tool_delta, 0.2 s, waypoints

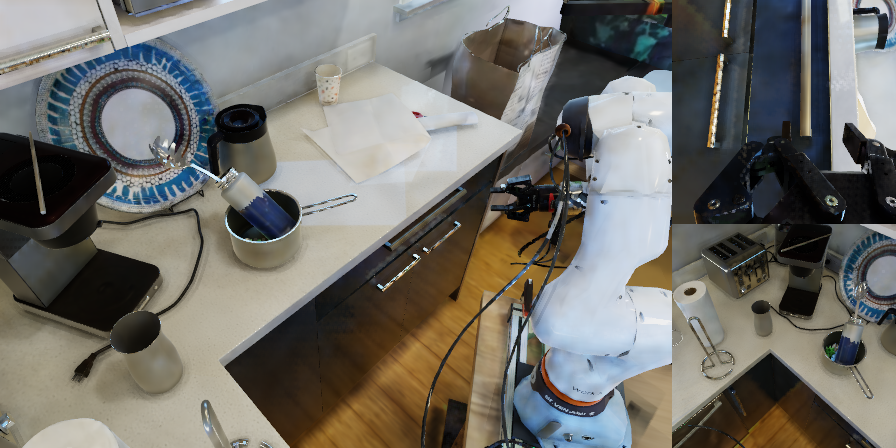R 444 875 931, -95 23 22, -19 -96 19, 55. Camera 824, 0 72 69, 100 0 0

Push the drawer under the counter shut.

R504500499499506500499
